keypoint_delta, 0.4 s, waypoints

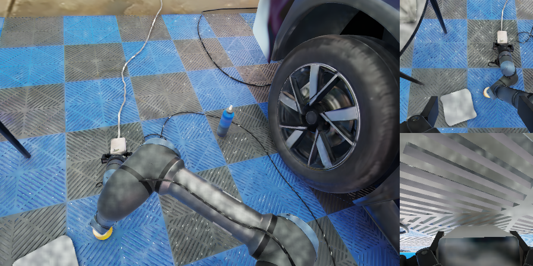R -257 1077 662, -15 58 80, -98 0 -19, 73. L -375 357 198, -12 89 44, 95 -3 32, 88. Camera 1110, 12 78 61, 99 -15 0

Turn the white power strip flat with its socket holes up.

R499502500461504491541504507
